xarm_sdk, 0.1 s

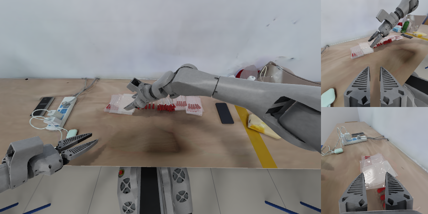R 467 59 68, 37 62 -70, 86 -51 1, 80. L 262 217 110, 55 -56 -62, -71 -71 0, 39. Base. Camera 79 -75 566, 55 -7 -83, -16 -99 -2
right.set_servo_cartesian([467.3, 58.7, 68.4, 179.2, -45.9, 60.2])
right.set_gripper_position(569)
left.set_servo_cartesian([262.1, 216.9, 110.3, 179.8, -51.6, -44.9])
left.set_gripper_position(274)
base.move(0.0, 0.0, 0.0)

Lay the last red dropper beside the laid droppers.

right.set_servo_cartesian([488.1, 88.4, 67.7, 179.1, -45.8, 55.1])
right.set_gripper_position(550)
left.set_servo_cartesian([262.2, 217.1, 110.2, 179.8, -51.6, -44.9])
left.set_gripper_position(280)
base.move(-0.2, 0.0, 0.0)
